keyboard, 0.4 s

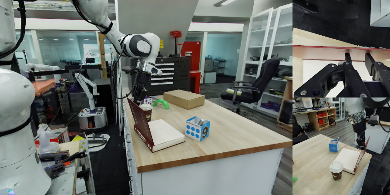R -58 237 697, -28 95 -14, -45 0 89, 29. Camera 439, -1 28 96, 100 2 0

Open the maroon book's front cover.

> a33 f15 s16
